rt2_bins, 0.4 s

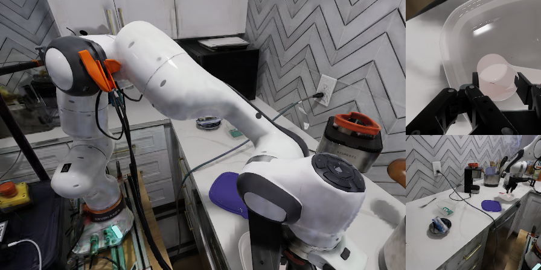R 373 -468 49, 0 0 -100, 53 85 0, 48. Camera 120 -563 592, 35 74 -57, 90 -44 -2

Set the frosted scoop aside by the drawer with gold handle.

0 139 145 187 128 128 128 151
